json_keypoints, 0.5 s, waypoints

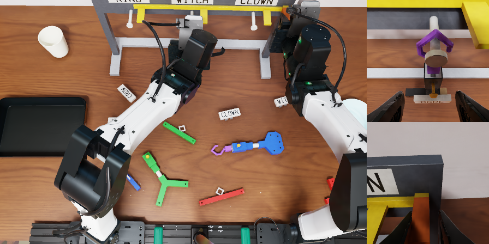R 521 -212 251, 97 2 -23, 1 -100 -4, 22. L 484 30 196, 86 -3 -52, -2 -100 2, 50. Camera 10 43 892, 34 1 -94, 1 -100 0
{"right": {"points": [403.8, -214.3, 278.5, 520.4, -191.0, 252.0, 520.8, -232.9, 250.4]}, "left": {"points": [381.7, 32.9, 258.4, 483.5, -5.7, 196.8, 485.1, 64.7, 195.7]}}

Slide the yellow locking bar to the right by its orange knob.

{"right": {"points": [398.3, -230.0, 277.3, 515.4, -208.2, 251.5, 515.5, -249.9, 250.5]}, "left": {"points": [381.7, 33.1, 258.3, 483.5, -5.3, 196.8, 485.2, 64.4, 195.7]}}
